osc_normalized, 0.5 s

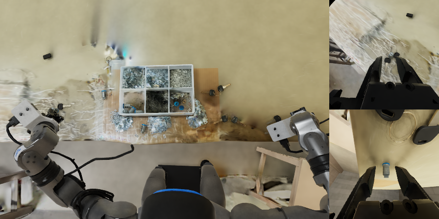R 259 -372 15, 16 -46 -87, 94 35 -2, 42. L 275 413 62, 54 45 -71, 65 -76 0, 30. Camera 150 6 701, 21 6 -97, 1 -100 -6

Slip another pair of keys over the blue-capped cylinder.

[0.001, 0.015, 0.238, 0.008, 0.000, -0.003, -0.96, 0.000, 0.000, 0.000, 0.000, 0.000, 0.000, 0.28]
